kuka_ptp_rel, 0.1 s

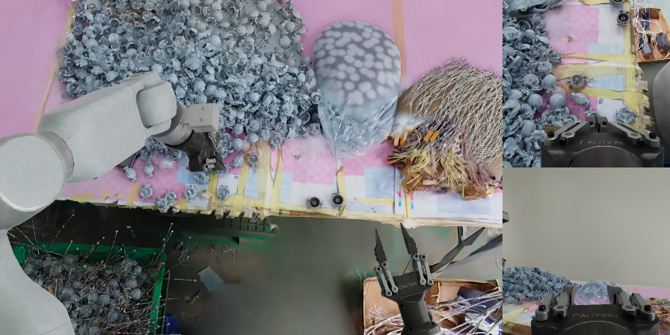R joints -91 58 19 103 19 36 0, 419 -198 90, 93 31 17, 31 -95 5, 47. L joints 130 68 -57 -73 -75 1 41, 549 125 25, 0 -37 -93, -100 0 0, 3. Camera 121 38 1156, 36 2 -93, 6 -100 0

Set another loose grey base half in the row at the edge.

R: GRIP(48.3)
L: PTP_REL {A1 -0.09, A2 0.04, A3 -0.10, A4 -0.23, A5 -0.05, A6 0.23, A7 -0.07}
L: GRIP(0.0)
